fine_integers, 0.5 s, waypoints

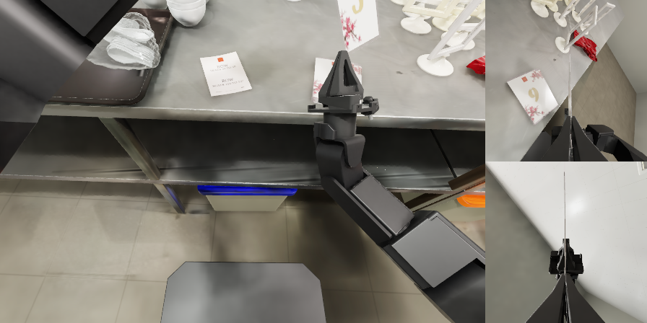R 563 -149 135, 69 9 72, 60 48 -64, 1. L 653 -103 254, 8 -84 -53, -60 -47 65, 1. Base. Camera 220 25 366, 50 -1 -87, 1 -100 2
56310,-14914,13462,-4844,6407,-9717,73,65296,-10312,25391,20730,-6442,4667,110,0,0,0

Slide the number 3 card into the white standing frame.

56320,-14930,13454,-4843,6415,-9721,2976,65260,-10440,25400,20718,-6466,4671,0,0,0,0
